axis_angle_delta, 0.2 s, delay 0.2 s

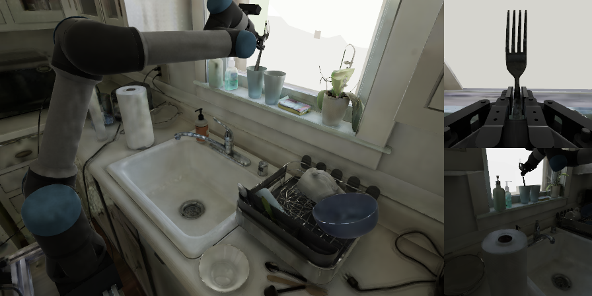R 860 78 478, 83 0 -56, 0 -100 0, 11. Camera 2 -587 665, 59 60 -54, 72 -69 1

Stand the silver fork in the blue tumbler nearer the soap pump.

position: -0.3 0.0 -6.5; rotation: 0.09 1.00 -0.03 0.2; gripper: 0.0
